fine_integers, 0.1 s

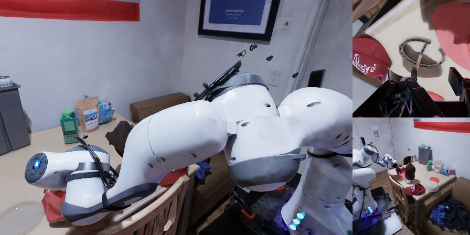R 534 430 125, 36 -58 -73, 60 74 -30, 48. Camera -54 625 691, 68 -59 -43, -63 -77 7
53418,42994,12494,6987,24094,-6616,4790

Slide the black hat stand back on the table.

55323,41289,12115,9977,22856,-6114,4698
